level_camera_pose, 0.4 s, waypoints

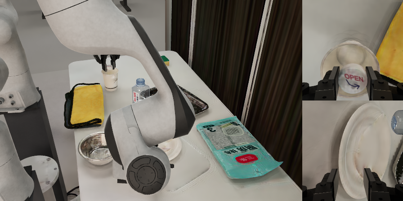R 4 586 594, 4 64 77, 3 -77 64, 30. L -183 533 1099, 1 100 0, -82 0 -57, 29. Camera 645, 0 54 84, 100 0 0
R501647399504564577503423564030 L454633525501600500418500443029

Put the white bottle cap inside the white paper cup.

R501647399505564576504423564030 L455635525500600500418499443044
